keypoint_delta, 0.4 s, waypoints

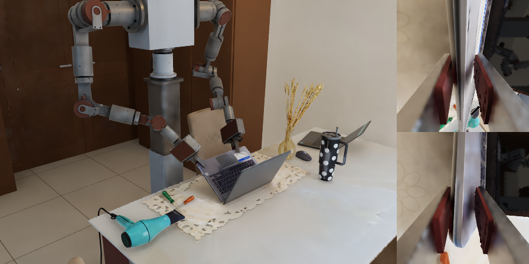R 17 752 1587, 71 69 -13, 52 -64 -56, 18. L 200 747 1750, 14 73 -67, 51 -64 -58, 16. Base. Camera 882, 0 34 94, 100 0 0

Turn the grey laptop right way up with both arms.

R490521512505494494499499501 L490520511501502501506497495
